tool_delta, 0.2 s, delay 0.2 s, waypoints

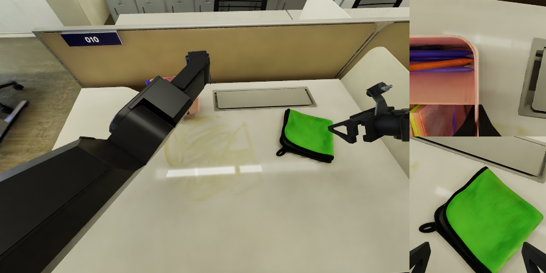R 433 402 276, -25 78 57, 91 0 41, 91. L -36 480 510, -7 96 28, 98 2 18, 2. Base. Camera 581, 0 87 50, 100 0 0

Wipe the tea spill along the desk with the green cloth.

R477515555497481502462 L480413503500500498498
